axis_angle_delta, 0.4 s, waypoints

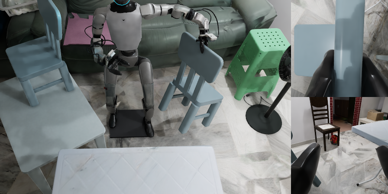R 300 -2 909, 54 84 3, 84 -54 -1, 72. L 94 499 847, 57 10 -82, 48 -85 23, 23. Camera 1338 34 2011, -61 5 -79, 4 100 3

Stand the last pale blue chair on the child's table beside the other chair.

right position: 0.0 0.0 0.0; rotation: 0.81 -0.22 0.55 0.1; gripper: 7.3
left position: 15.3 -4.1 3.8; rotation: 0.10 -0.17 -0.98 9.6; gripper: 0.0
